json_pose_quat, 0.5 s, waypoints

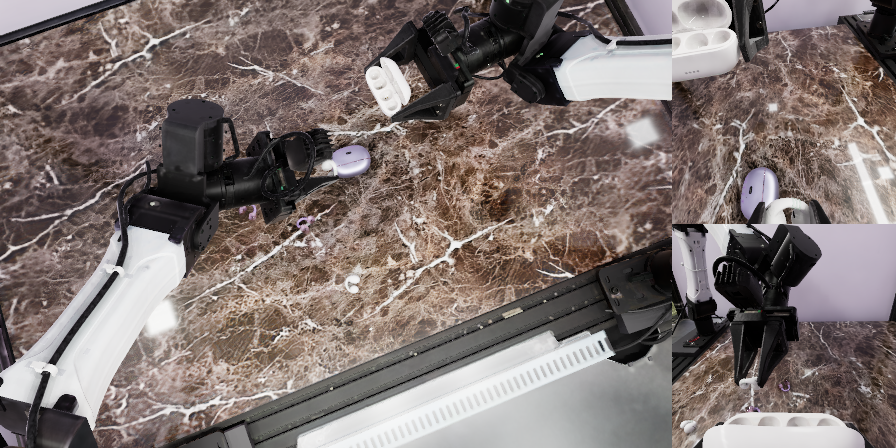R 359 -71 189, -9 100 -3, 100 8 -3, 69. L 304 33 145, -6 -90 -44, -100 8 -3, 26. Camera 126 91 766, 17 -7 -98, -37 -93 0
{"right": {"position": [0.359, -0.071, 0.189], "rotation": [0.520, -0.493, -0.521, -0.463], "gripper": 0.069}, "left": {"position": [0.304, 0.033, 0.145], "rotation": [0.381, 0.567, -0.630, 0.369], "gripper": 0.026}}

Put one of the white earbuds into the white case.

{"right": {"position": [0.360, -0.073, 0.189], "rotation": [0.522, -0.490, -0.523, -0.463], "gripper": 0.064}, "left": {"position": [0.334, 0.016, 0.217], "rotation": [0.498, 0.494, -0.506, 0.502], "gripper": 0.023}}
